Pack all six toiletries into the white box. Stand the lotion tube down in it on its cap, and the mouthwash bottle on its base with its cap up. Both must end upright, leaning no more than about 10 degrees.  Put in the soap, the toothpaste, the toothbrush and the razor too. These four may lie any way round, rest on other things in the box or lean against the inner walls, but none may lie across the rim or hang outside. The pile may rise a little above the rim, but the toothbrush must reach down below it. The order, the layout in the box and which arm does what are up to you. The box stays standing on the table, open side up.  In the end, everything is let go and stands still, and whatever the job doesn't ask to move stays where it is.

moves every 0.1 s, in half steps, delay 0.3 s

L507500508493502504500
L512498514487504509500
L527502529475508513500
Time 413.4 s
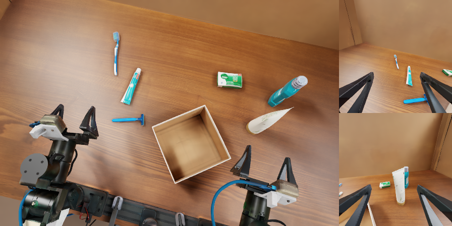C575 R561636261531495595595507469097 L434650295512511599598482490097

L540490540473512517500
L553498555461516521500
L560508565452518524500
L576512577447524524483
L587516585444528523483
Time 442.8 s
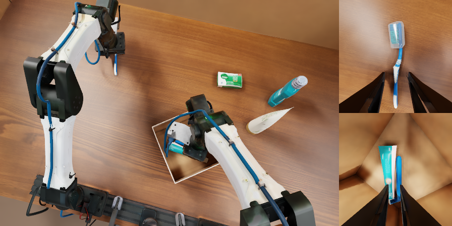C575 R518684268488599489539515591023 L448691361498599516600500507038

R502380538518490504500 L502500499500500500491
R511410542514486501500 L500500500500500500491
R532422567516482500500 L501472511508500498491
R551424590521482500500 L505444522514500497491
R574440619522482499506 L504422520514500497491
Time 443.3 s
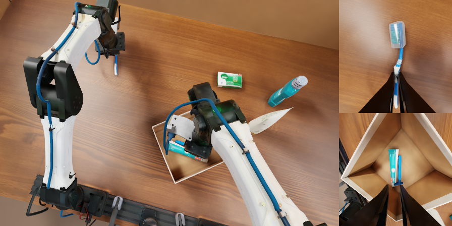C575 R518665270487599491536513592023 L448691361499599516600500507010

R585454627521480497506 L502402517512498498491
R589480634522478499531 L522392495510498497491
R586498633522478502528 L543388483511500496491
R588516632521478500539 L547396461508502498491
R585528631521478500526 L554400448506504499491
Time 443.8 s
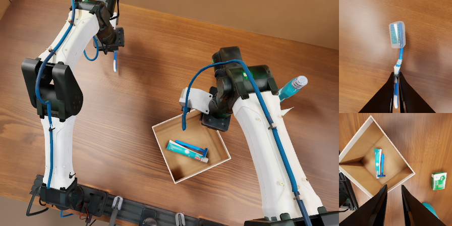C575 R528652289485599500527504596036 L448685362499598518600500507010

R584540625521480500513 L541420457504504500491
R582544622521482500500 L518448470
R573548606518486499500 L503472485
R565550594518490499500 L500478487
R550562559508494498500 L486494492498498501491
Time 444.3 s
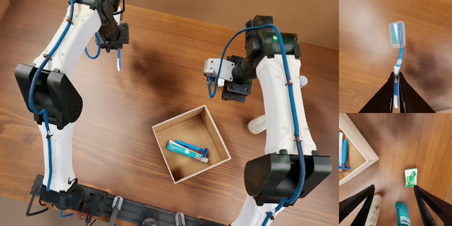C575 R545659316484598510517493598083 L455673356500598518600499506010

R540570535500496496500 L471510493495498503491
R528546519 L477508495
R522520515 L481506494
R521496514507502496500 L487506493
R521488514509502495500 L492506493
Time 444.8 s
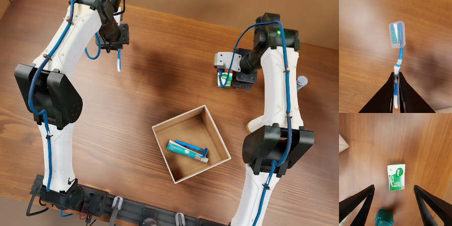C575 R554673329484598512512490599083 L455673356500598517600499507010

R521488509505502497500 L493506492
R521490505 L493506492
R519490506 L493506492
R513498502 L493502495
R504500500 L495498498
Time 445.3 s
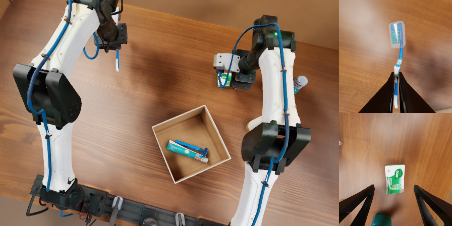C575 R555675331484598513511488599083 L454673356500599517600499507010

L497498499
hold
hold
R497506499 L501494502
R497506499 L501494502
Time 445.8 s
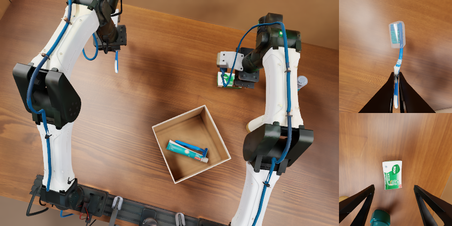C575 R557674331485598515512486598083 L453674355499599515600500507010

R497506499 L501494502
R499506498 L501494502
R500504500 L501494502
L501494502
R499496503 L501494502
R499496503 L501496502
L501494502
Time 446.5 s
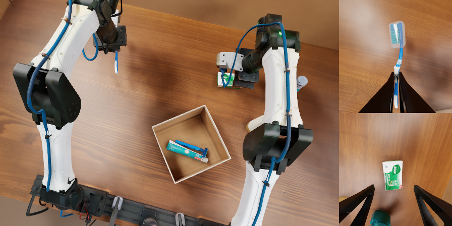C575 R557675331485598514512487599083 L453674355499599515600500507010

L501496502
L501496502
L501496502
L501496502
L523478480501520497491
L544462460500540496491
L568448429501562493491
L597446406501578493491
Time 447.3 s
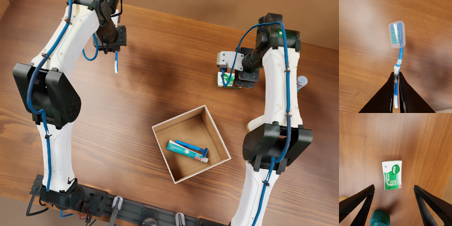C575 R557674331485598515512487598083 L453674354499599515600500506010

L614456388501588493491
L614468383501592493491
L608478380498594492491
L602482383498594492491
L602482381498594492491
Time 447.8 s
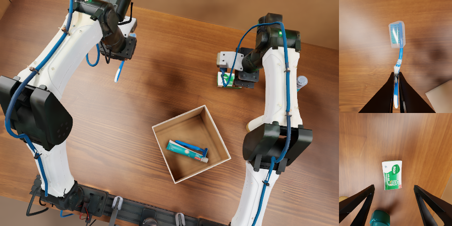C575 R557674331485598515512487598083 L465663339505599516594500467010

L601482377499594494491
L600482375499594494491
L598484374498592492491
L594486371496592493491
L593488370494592494491
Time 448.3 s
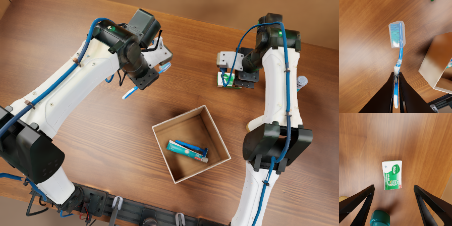C575 R557674331485598515512487598083 L484657315515598511560500420010

L598482374500592491491
L603474380502590487491
L589504388497582490491
L577538394491574496491
L560560417487558498491
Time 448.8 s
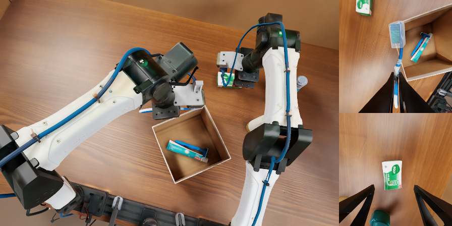C575 R557674331485598515512487598083 L502653291521598502505501400010

L549578430487548500491
R499492494 L530602450487532505491
R499484489 L517612461488520507491
R496508489 L506614469486512508491
R495532487 L501614472486508508491
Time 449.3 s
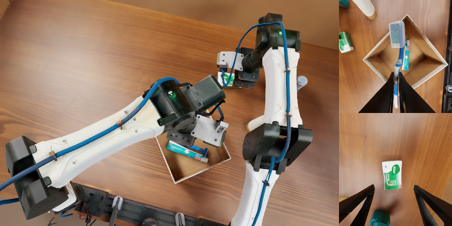C575 R557674331485598515512487598083 L515656276526597494465504406010

R479542491502494499500 L499614473486506508491
R463536495502492499500 L498614471486506508491
R481520503506496499490 L497590477488502507491
R501516511506500499490 L495568482492500507491
R511504503504502500494 L498544483493500504491
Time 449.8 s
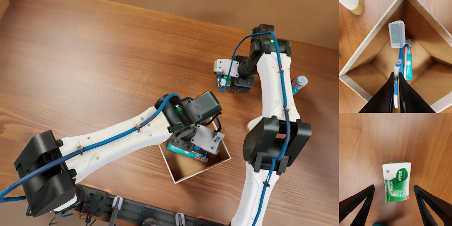C575 R556686330485598511512491599083 L516672275526596494461505408010

R509500500 L498536483491500505491
R507500496 L498532483492500507491
R505500493 L499530485491500505491
R505500493 L499530485491500505491
R505500493 L499530485491500505491
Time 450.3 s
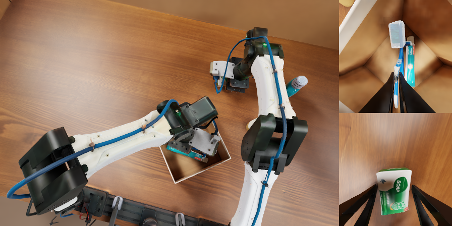C575 R555689332485598514510488599073 L516679274526596494461505408010

R505498493 L499528485492500507491
R503500494 L500522487493500504491
R503498494 L502512487
R503498496 L502502492
L503500496
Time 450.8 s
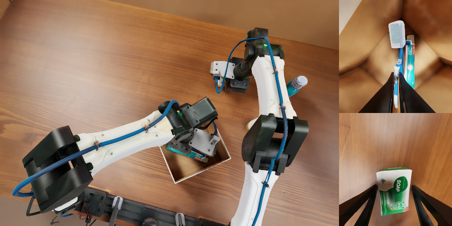C575 R555690332484598514510487599073 L516681274524597492461502408010

hold
hold
hold
R502498499499500498460 L511476508503500494516
R502498499499500498460 L524454514507500487516
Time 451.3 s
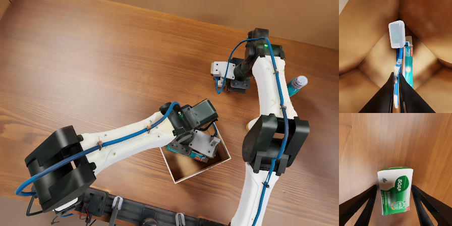C575 R555690331484598514511488599073 L516682272524597490461501408010

R499498503502500499460 L521428514507500487512
R500496504502500499460 L518404513508500489500
R498498501500500500460 L515378510507500487500
L513358511508500485500
R500488512506500499490 L493358529509494479500
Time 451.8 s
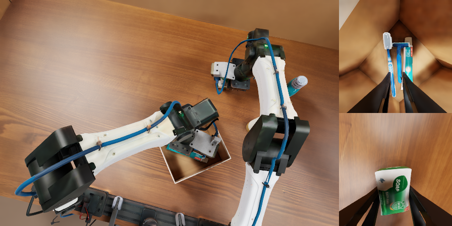C575 R556690331485598514511488599054 L516680272524597490461500408024

R502476520509500500490 L471368548508488477500
R500456513506500499490 L428392555503482480500
R500432513506502499490 L397410565502478483500
R494404506509504500490 L380424568501476481500
R486390496513506502490 L373438567501476481500
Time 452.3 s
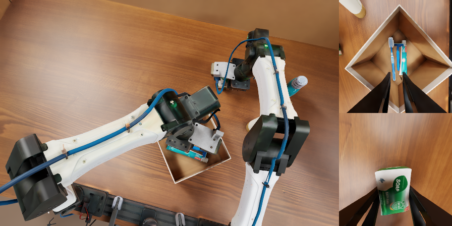C575 R556689331485598513511488599054 L513662274527596490464501407024

R478388480512504500490 L371450572502476483500
R474382473514504497490 L371456572504476482500
R479412482512502498490 L374450578508476482500
R478450494509502500490 L377442583512476480500
R481480499 L389458576508478485500
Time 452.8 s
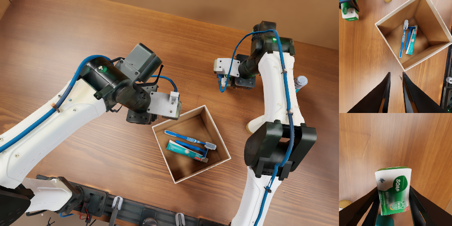C575 R556677327487598513512488599054 L488651291537593496487501401024

R484490500 L402472571504480486500
R480500504500498504490 L429484550501486490500
R475514504499496507490 L447502529496492493500
R476512506499496507490 L473496513
R480512504499498507490 L486488508
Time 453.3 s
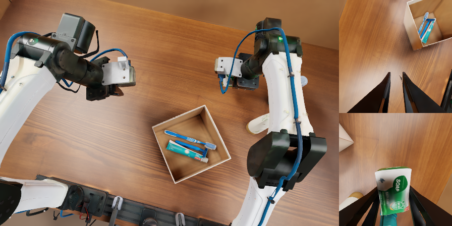C575 R555670324489598514512487598054 L464648307545589505510501401024

R481512503499498507490 L494484506505502497500
R481512503499498507490 L494484506
R481512503499498507490 L492484507
R482510505499498507490 L494484506
R483510502498498505490 L497486506
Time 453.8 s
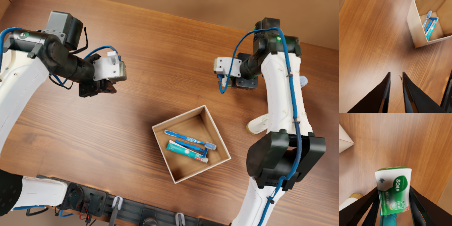C575 R554671324488598514512487598054 L459650308546589503513497401024

R489510501 L500490504
R494510501 L499492503
R498510501 L498494501
R501508502 L499496498
R501502502
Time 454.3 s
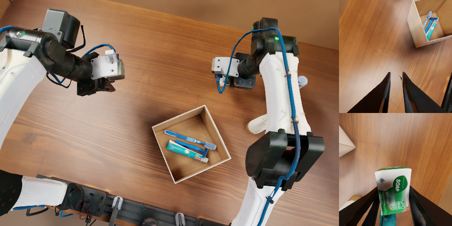C575 R552671325485598515511487599054 L459648309547588505512499401024

hold
R502494504
R502494504
R502494504
R502494504
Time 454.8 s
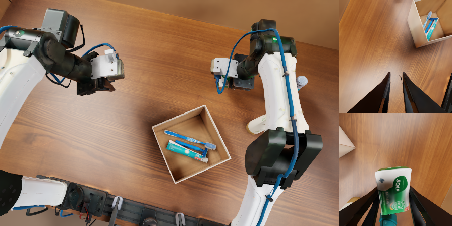C575 R552672325485598513511488599054 L459648309547588505512499401024

R502494504
R501496502
hold
hold
hold
R490478485498508501490
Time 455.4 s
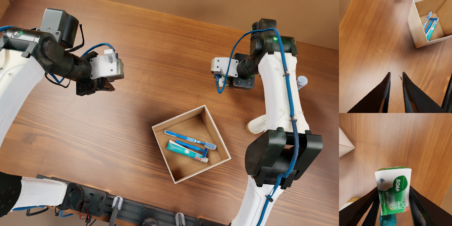C575 R552672325485598514511488599054 L459648309547588505512500401024

R478456469496516502490
R458426443497522504490
R439394422499526503490
R431380407506528499490
R429388400510532497490
R430424379504532495490
R429456370502534492490
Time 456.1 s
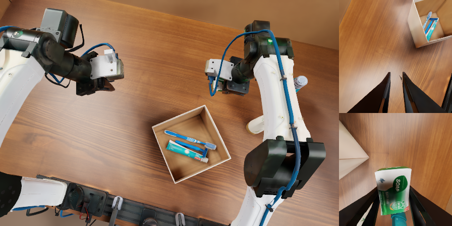C575 R544665317485598511520492598054 L459648309547588505512500401024

R431480360500530491490
R431488360502528492490
R442500372503522494490
R450510384503518494490
R466530409502514495490
